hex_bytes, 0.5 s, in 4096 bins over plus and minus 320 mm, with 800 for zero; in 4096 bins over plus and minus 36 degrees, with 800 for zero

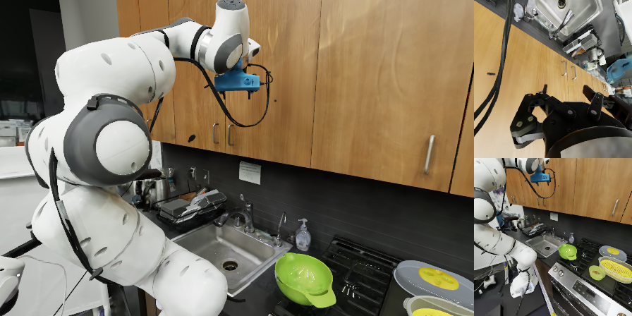R 0 -47 893, 5 61 79, -100 0 5, 88. Camera 722, 0 20 98, 100 0 0

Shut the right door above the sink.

7FF7FF805800800800001
